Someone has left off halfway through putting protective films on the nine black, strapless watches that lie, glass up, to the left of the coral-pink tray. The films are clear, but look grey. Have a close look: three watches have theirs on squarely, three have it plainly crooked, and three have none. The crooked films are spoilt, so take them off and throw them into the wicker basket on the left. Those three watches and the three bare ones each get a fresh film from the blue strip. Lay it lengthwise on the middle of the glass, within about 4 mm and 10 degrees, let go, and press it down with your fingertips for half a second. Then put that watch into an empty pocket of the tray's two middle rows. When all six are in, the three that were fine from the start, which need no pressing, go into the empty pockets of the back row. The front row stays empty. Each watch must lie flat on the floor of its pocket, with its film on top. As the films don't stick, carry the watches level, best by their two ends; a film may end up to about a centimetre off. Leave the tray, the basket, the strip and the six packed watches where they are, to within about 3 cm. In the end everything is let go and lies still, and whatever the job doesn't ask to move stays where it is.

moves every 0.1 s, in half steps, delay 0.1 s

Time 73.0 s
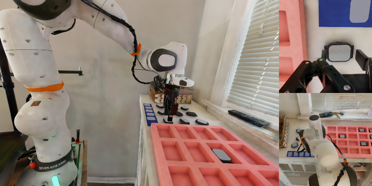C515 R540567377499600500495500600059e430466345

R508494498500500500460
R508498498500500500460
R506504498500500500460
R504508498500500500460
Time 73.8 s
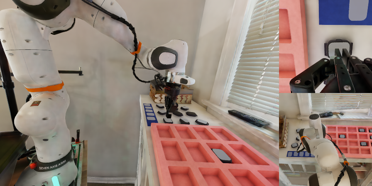C515 R541566377500600500495500600001e430466345

R504534498
R506534498
R508530500
R508526500
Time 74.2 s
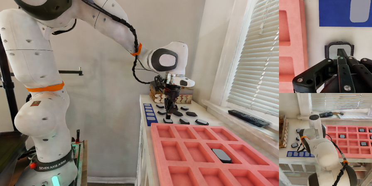C515 R540568377498600500495500600000e430466346

R508522500
R508520500
R508518500
R508518500
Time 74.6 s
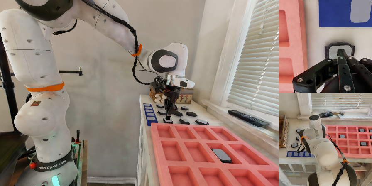C515 R541569377499600500495500600000e431466346

R508516500
R508516500
R508516500
R508516500
R508516500
R508516500
R508516500
R508516500
R508516500
R508516500
R506498500
R504480500
R504480500
R502482498
R502486498500498500540
